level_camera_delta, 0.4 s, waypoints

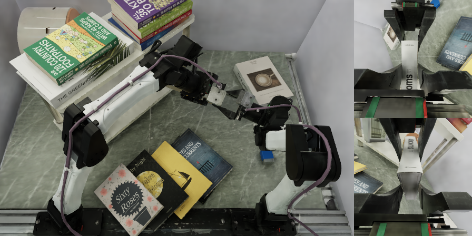R 170 783 548, -91 -4 42, 38 -50 78, 40. L 117 732 539, 73 67 10, -35 50 -79, 39. Camera 957, 3 86 52, 100 -4 0

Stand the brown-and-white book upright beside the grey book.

R500501499499499500528 L500499500500500500489
